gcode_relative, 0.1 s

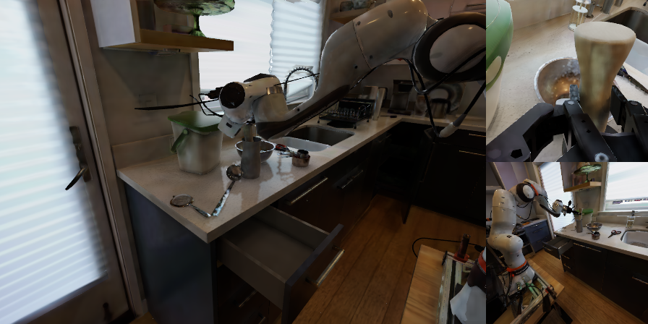R 788 -42 218, 52 -76 -40, -76 -62 19, 34. Camera 173 661 417, 62 -69 -36, -74 -67 1

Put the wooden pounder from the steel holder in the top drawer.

G91 G1 X-0.5 Y1.3 Z12.7 A0.0 B-0.8 C0.0 S0.0
